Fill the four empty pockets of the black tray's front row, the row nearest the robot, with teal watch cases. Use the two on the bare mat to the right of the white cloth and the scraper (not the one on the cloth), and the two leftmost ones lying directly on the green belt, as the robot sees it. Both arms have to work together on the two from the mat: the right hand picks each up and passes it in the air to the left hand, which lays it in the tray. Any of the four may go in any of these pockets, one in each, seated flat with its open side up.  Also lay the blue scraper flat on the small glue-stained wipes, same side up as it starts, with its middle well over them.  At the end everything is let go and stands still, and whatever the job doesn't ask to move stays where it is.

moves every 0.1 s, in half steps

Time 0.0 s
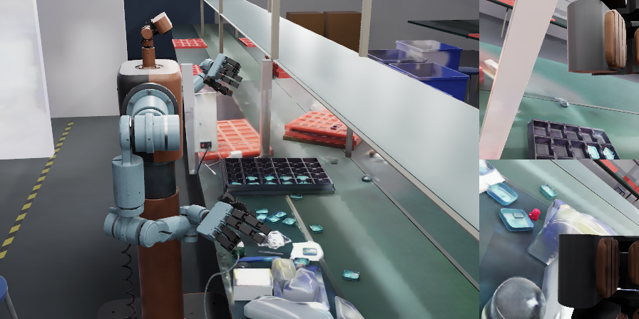C520 R510679593578561512485499599145e433675587 L496626821577563511545458421147e425645844

R500500500500500500460 L500500500500500500460
R502498499500500500460 L500502500500500500460
R502498499500500500460 L500502500500500500460
R501500498500500500460 L500500500498500499460
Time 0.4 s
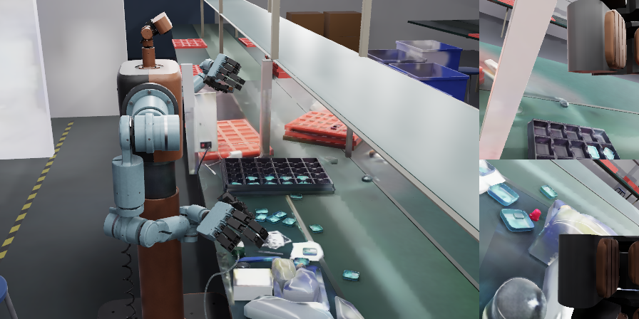C520 R510679593578561513485499599067e433675587 L496626820577563511545458421068e425645844

R501500498500500500468 L500500500498500499486
R502498499500500500482
hold
hold
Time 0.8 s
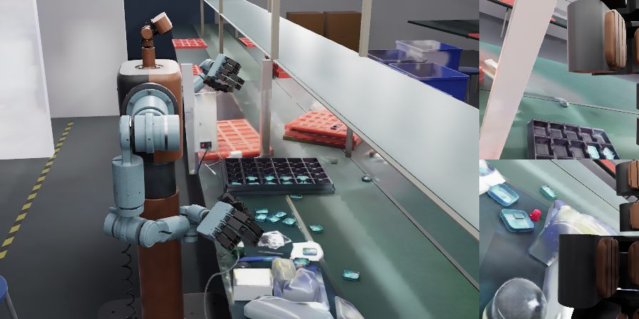C520 R510679593578561513485499599039e434676587 L496626820577563511545458421059e425645844

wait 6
R503502503499500502500e506500502
R514506510501498509500e518502503
R528510523505496516500e534502504
R541514536507492523500e553502506
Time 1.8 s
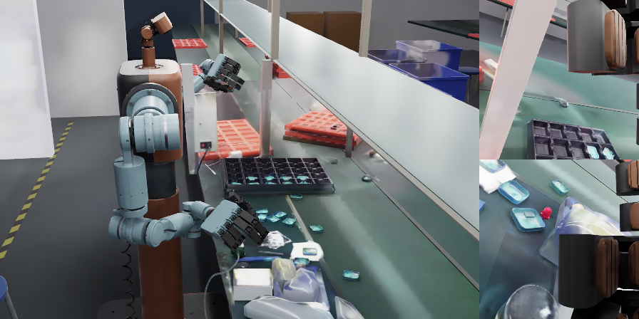C520 R514681596571569515483495598039e439676588 L496626820577563511545458422059e425645844

R547516550506486529500e565498505
R548518561502480534500e574496506
R545518570496476539500e579490508
R539516577491470543500e583484509
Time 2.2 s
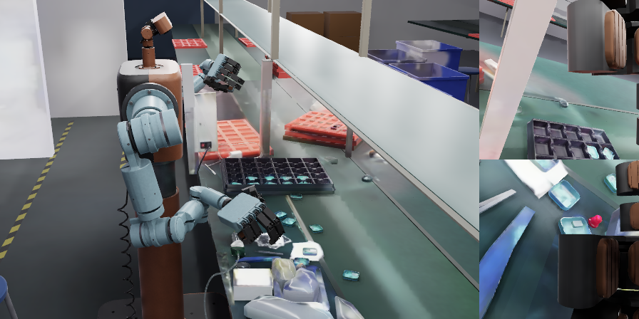C520 R523686609545586523471489595039e454674589 L496626820577563511545458422059e425645844

R529514576485466543500e584480507
R519512569476464543500e579474508
R512510556469464541500e575472506
R505508544466466536500e567470506
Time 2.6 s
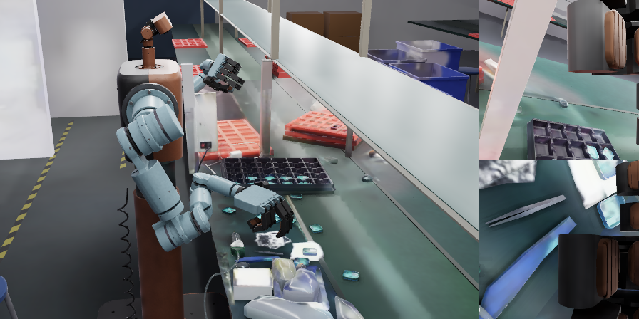C520 R526690623508599511450495586039e470669591 L496626820577563511545458422059e425645844

R499508529466470529500e557472505
R497506516470476524500e545474503
R498502508476482518500e533480502
R499500504486490510500e518488501
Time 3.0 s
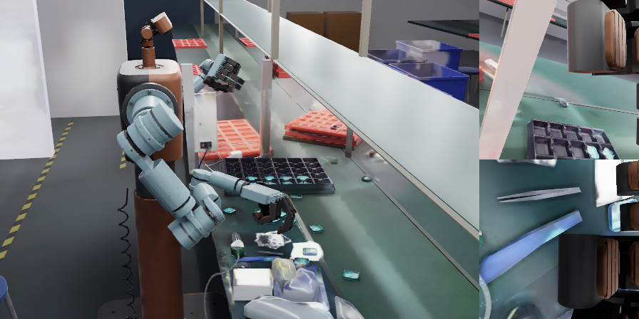C520 R525691626491599490437502578039e479664592 L496626820577563511545458422059e425645844

R499500502495496503500e508496500
hold
hold
hold
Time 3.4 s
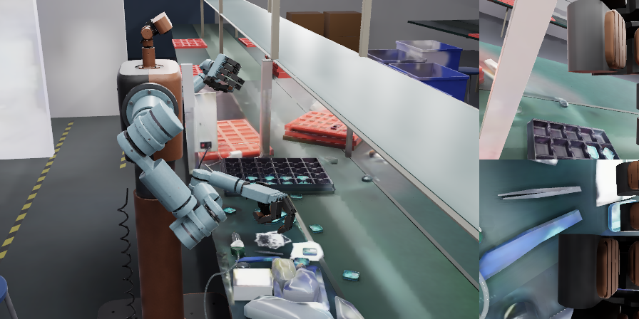C520 R525691626490599488436503577039e479664592 L496626820577563511545458422059e425645844

hold
R502504501499500502500e501498502
R504512501494502505500e505496510
R505522504488504507500e507494523
R509530505483508509500e510490535
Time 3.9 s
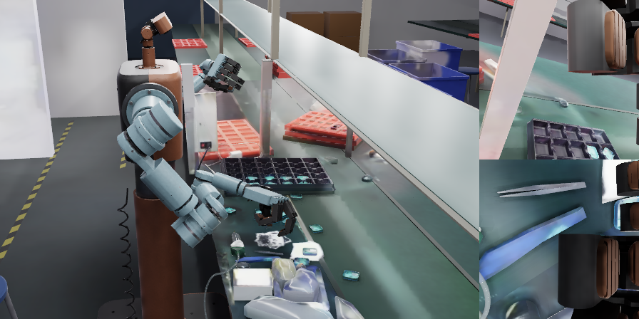C520 R526695626485597482438505578040e481663595 L496626820577563511545458422059e425645844

R513532500480512511500e514486542
R514530496478516510500e514482548
R514524490476520509500e515478555
R514516483477524507500e514474557
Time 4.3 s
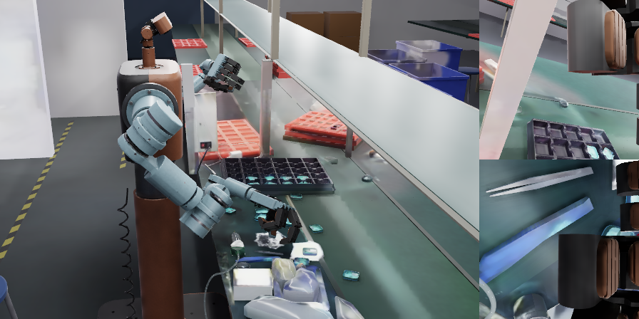C520 R529701624474592469448514584040e483659605 L496626820577563511545458422059e425645844

R515506479480530504500e511472560
R511494476483534501500e509470559
R507484477487536500500e506468556
R504476480492536498500e502468553
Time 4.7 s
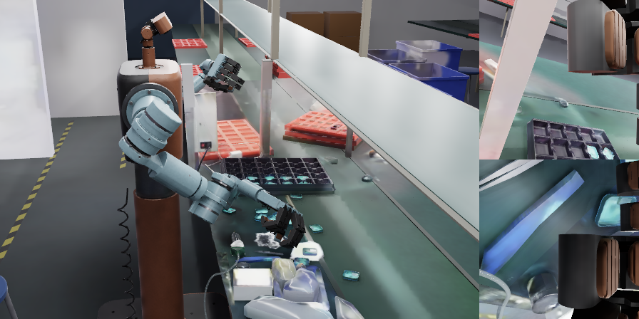C520 R530700618464587467471523593040e485653618 L496626820577563511545458422059e425645844

R501472484496536493500e499468550
R498470487500534492500e499470546
R495470494502530492500e496474539
R492478498504526493500e496478534
